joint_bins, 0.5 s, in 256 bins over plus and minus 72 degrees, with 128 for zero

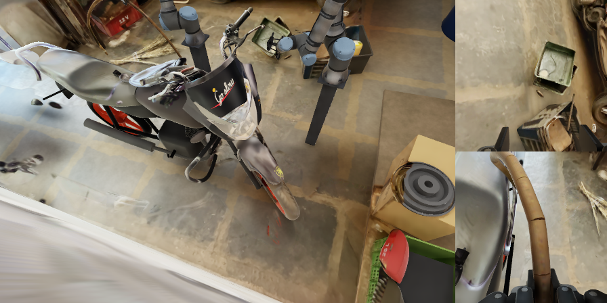R joints -62 -66 -92 -127 57 112, 335 -665 1268, 6 -59 -81, -98 -17 5, 17. L joints 215 -103 -152 -20 44 28, -110 108 816, -63 -36 -69, -73 -1 68, 71. Camera 1258 592 2006, -37 -32 -88, -47 88 -12

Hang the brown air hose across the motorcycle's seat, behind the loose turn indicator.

91 125 133 183 131 48 0 128 128 128 128 128 128 204
